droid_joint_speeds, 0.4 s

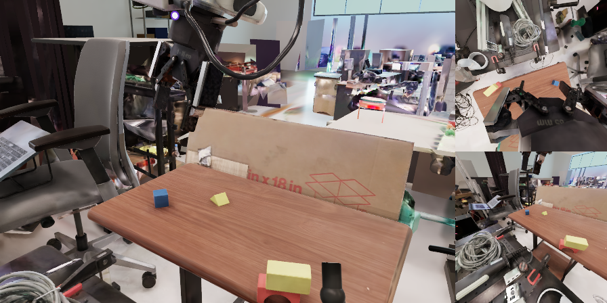R joints 3 -9 -3 -133 13 112 8, 430 47 241, -21 23 -95, 28 95 17, 88. Camera 91 -318 369, 75 57 -34, 61 -80 0

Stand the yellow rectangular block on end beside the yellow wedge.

[-0.14, 0.29, -0.16, 0.16, 0.04, -0.10, 0.06, 0.00]
